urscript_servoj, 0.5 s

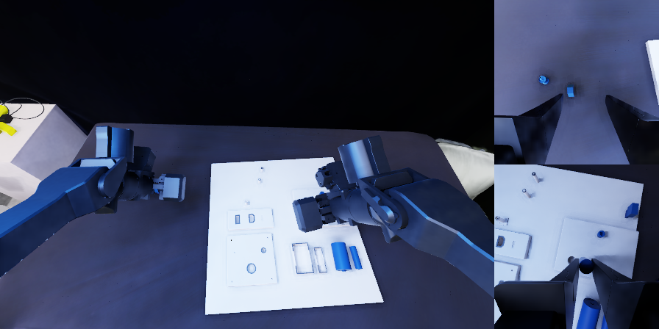R joints 15 96 68 -39 -1 0, 375 -151 90, 38 11 -92, 26 -97 -1, 13. L joints 2 105 71 -28 0 5, 436 267 63, 46 1 -89, -4 -100 -3, 52. Camera 186 22 548, 55 2 -84, 1 -100 -1
servoj([0.2552, 1.6734, 1.1882, -0.6732, -0.0095, -0.0026]) # right
rq_move(218) # right
servoj([0.0398, 1.8392, 1.2370, -0.4858, 0.0065, 0.0917]) # left
rq_move(100) # left

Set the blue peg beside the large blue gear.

servoj([0.2235, 1.6808, 1.2146, -0.6900, -0.0092, -0.0039]) # right
rq_move(255) # right
rq_move(101) # left
